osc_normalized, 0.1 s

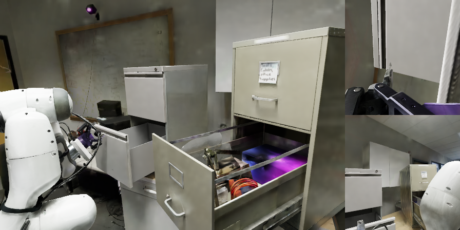R 486 375 359, 89 -15 44, 43 -9 -90, 83. Camera -190 -546 674, 81 53 -23, 54 -84 -4

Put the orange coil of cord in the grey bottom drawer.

[-0.053, 0.010, 0.076, 0.016, 0.010, -0.007, -1.00]
